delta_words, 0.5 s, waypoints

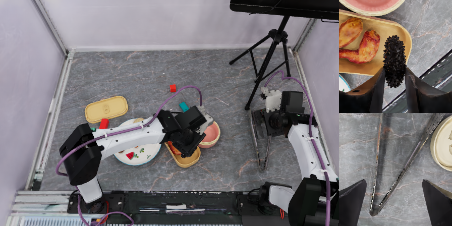R 343 871 418, -5 87 50, 98 -7 21, 84. L 42 874 340, 36 92 17, 69 -14 -71, 27. Camera 969, -3 87 49, 100 3 0

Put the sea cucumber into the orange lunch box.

R right 0 L right 1 down 24 tipaway 0 close 27
